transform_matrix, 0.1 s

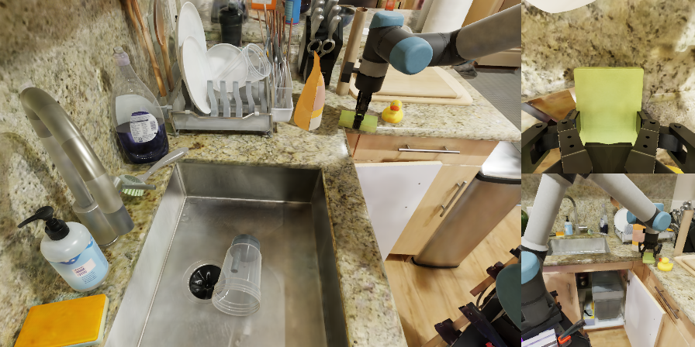R 632 -104 171, 0 1 -100, 61 -79 -1, 55. Camera 142 596 663, 60 -42 -68, -54 -84 3
matrix: 0.791 0.612 -0.002 0.632 0.612 -0.791 0.007 -0.104 0.003 -0.007 -1.000 0.171; gripper: 0.055

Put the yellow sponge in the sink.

matrix: 0.792 0.611 0.001 0.631 0.611 -0.792 0.006 -0.104 0.004 -0.004 -1.000 0.175; gripper: 0.015
